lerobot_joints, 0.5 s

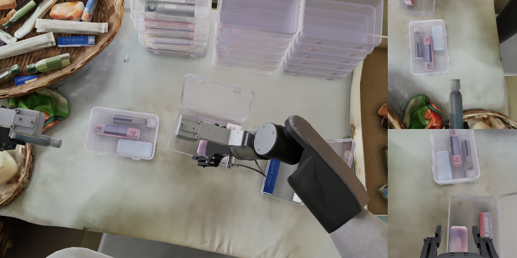R joints 39 39 -66 -99 10 38 50, 342 -2 92, -1 52 -85, 100 2 0, 50. L joints -14 106 48 -116 -26 7 -50, 248 363 165, 2 -26 -97, -100 -9 0, 22. Camera 166 -34 1118, 20 6 -98, 27 -96 0
{"right_j1.pos": 38.8, "right_j2.pos": 38.5, "right_j3.pos": -66.0, "right_j4.pos": -98.5, "right_j5.pos": 9.9, "right_j6.pos": 37.6, "right_j7.pos": 50.3, "right_grip.pos": 71, "left_j1.pos": -14.5, "left_j2.pos": 106.0, "left_j3.pos": 48.4, "left_j4.pos": -116.2, "left_j5.pos": -26.3, "left_j6.pos": 7.3, "left_j7.pos": -49.7, "left_grip.pos": 32}

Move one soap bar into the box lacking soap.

{"right_j1.pos": 37.3, "right_j2.pos": 41.5, "right_j3.pos": -63.9, "right_j4.pos": -97.8, "right_j5.pos": 10.3, "right_j6.pos": 34.7, "right_j7.pos": 51.2, "right_grip.pos": 72, "left_j1.pos": -14.5, "left_j2.pos": 106.0, "left_j3.pos": 48.4, "left_j4.pos": -116.2, "left_j5.pos": -26.3, "left_j6.pos": 7.3, "left_j7.pos": -49.7, "left_grip.pos": 16}
